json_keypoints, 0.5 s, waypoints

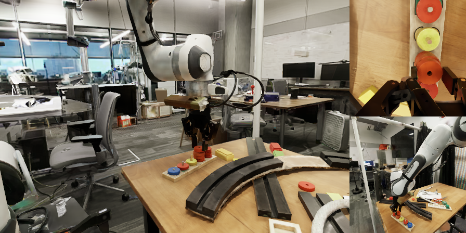R 552 164 62, -1 0 -100, -11 99 0, 36. Camera 68 -301 305, 62 76 -21, 77 -64 -2
{"arm": {"points": [553.1, 164.0, 181.8, 555.5, 136.4, 61.7, 549.3, 191.7, 61.8]}}

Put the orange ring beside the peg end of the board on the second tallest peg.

{"arm": {"points": [552.0, 162.6, 175.1, 552.8, 153.1, 55.1, 550.7, 173.0, 55.1]}}
